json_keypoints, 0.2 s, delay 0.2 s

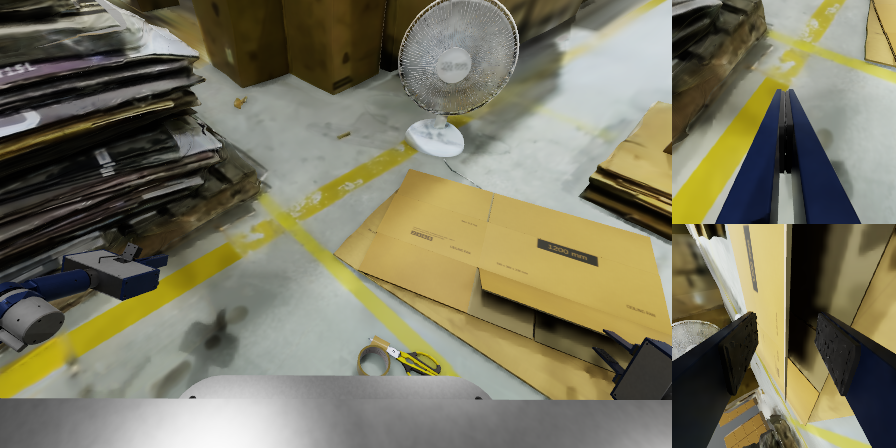R 408 -650 160, 83 -8 -54, -51 24 -82, 44. L 559 422 282, 70 -25 -67, -34 -94 -1, 0. Base. Camera 117 1 925, 66 0 -75, 0 -100 0
{"right": {"points": [308.0, -640.3, 225.7, 424.5, -657.9, 186.6, 391.7, -642.6, 134.0]}, "left": {"points": [475.5, 452.1, 362.8, 555.8, 412.7, 282.1, 562.6, 431.5, 282.3]}, "base": [0.0, 0.0, 0.000]}

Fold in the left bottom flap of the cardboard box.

{"right": {"points": [308.1, -640.3, 225.8, 424.3, -657.7, 186.2, 392.0, -642.6, 134.4]}, "left": {"points": [475.5, 452.1, 362.7, 555.7, 412.9, 281.8, 562.5, 431.7, 282.0]}, "base": [-1.1, 2.9, 0.005]}
